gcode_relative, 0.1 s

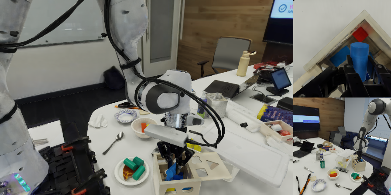R 447 -185 142, -14 -22 -96, -38 91 -15, 27. Camera 137 -514 651, 46 76 -45, 86 -51 0

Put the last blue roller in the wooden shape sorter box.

G91 G1 X-0.6 Y-0.3 Z-6.4 A0.0 B0.0 C0.0 S0.0
